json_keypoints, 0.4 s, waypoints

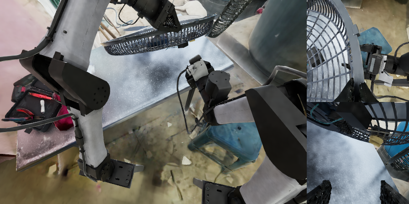R 462 -49 113, 92 38 -12, 39 -80 46, 53. L 435 31 293, 19 -70 -69, -84 -48 26, 7. Camera 57 -2 557, 42 18 -89, 20 -97 -10
{"right": {"points": [351.3, -94.1, 127.5, 447.6, -19.9, 96.9, 475.6, -78.2, 129.9]}, "left": {"points": [412.8, 114.5, 376.4, 424.2, 24.7, 296.5, 446.4, 37.5, 289.7]}}

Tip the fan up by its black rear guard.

{"right": {"points": [355.8, -90.3, 133.6, 453.1, -15.8, 108.0, 479.7, -73.7, 141.3]}, "left": {"points": [409.5, 136.0, 414.4, 441.5, 45.1, 342.1, 457.7, 56.1, 338.2]}}
